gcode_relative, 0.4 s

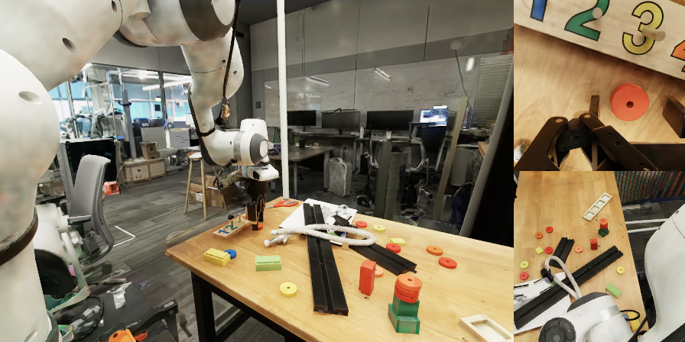R 584 319 14, 0 0 -100, 82 58 0, 59. Camera 78 -290 375, 63 75 -22, 76 -65 -3

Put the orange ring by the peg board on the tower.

G91 G1 X0.0 Y0.0 Z0.8 A0.0 B0.0 C0.0 S1.0
